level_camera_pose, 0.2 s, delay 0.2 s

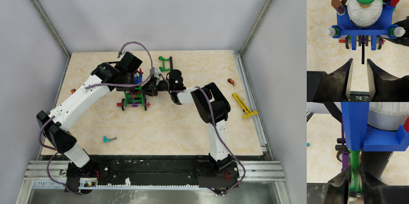R -97 810 531, -100 -1 1, 1 0 100, 12. L -145 704 482, -3 79 62, 100 4 -1, 26. Camera 946, -3 87 49, 100 4 0
R476703383400499501501500600012 L464676370497579562600504499026

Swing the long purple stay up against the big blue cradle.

R476703383400499501501500600000 L464677371496579561600506499026
